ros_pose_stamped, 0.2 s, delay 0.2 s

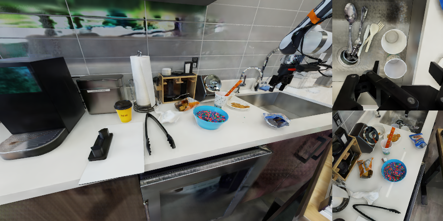R 403 -316 115, 1 1 -100, 29 96 1, 88. Camera 186 667 370, 74 -47 -49, -54 -84 0
pose: {position: {x: 0.4035, y: -0.3163, z: 0.1149}, orientation: {x: 0.147, y: 0.989, z: 0.007, w: 0.003}}
gripper: {position: 0.0884}

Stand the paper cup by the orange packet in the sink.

pose: {position: {x: 0.3917, y: -0.3086, z: 0.1728}, orientation: {x: 0.154, y: 0.988, z: 0.003, w: -0.004}}
